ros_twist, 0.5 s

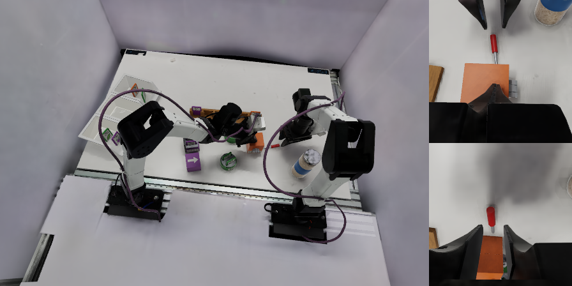R 288 -253 52, 1 -7 -100, -96 -29 1, 26. L 260 -127 89, 15 -89 -43, -99 -17 -1, 0. Camera -198 5 891, 47 3 -88, 11 -99 2

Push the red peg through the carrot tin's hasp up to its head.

right_twist: {linear: {x: -0.001, y: 0.001, z: -0.001}, angular: {x: -0.01, y: 0.00, z: -0.01}}
right_gripper: {position: 0.026}
left_twist: {linear: {x: 0.000, y: 0.000, z: 0.000}, angular: {x: 0.00, y: 0.00, z: 0.00}}
left_gripper: {position: 0.000}
